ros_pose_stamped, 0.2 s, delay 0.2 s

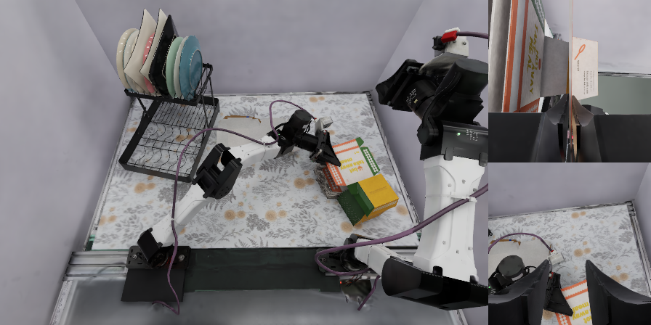R 337 -327 424, 97 6 -23, 2 -98 -18, 38. L 295 -283 132, -27 -95 -19, -17 -14 97, 2. Camera -140 6 849, 52 3 -86, 2 -100 -2
right_pose: {position: {x: 0.3369, y: -0.3269, z: 0.4239}, orientation: {x: -0.782, y: 0.049, z: -0.616, w: 0.075}}
right_gripper: {position: 0.0382}
left_pose: {position: {x: 0.2954, y: -0.2832, z: 0.1324}, orientation: {x: 0.755, y: -0.155, z: -0.047, w: 0.636}}
left_gripper: {position: 0.0018}

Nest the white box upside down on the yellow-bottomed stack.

right_pose: {position: {x: 0.3372, y: -0.3270, z: 0.4237}, orientation: {x: -0.783, y: 0.050, z: -0.616, w: 0.075}}
right_gripper: {position: 0.0378}
left_pose: {position: {x: 0.2967, y: -0.2828, z: 0.1184}, orientation: {x: 0.750, y: -0.159, z: -0.041, w: 0.641}}
left_gripper: {position: 0.0000}
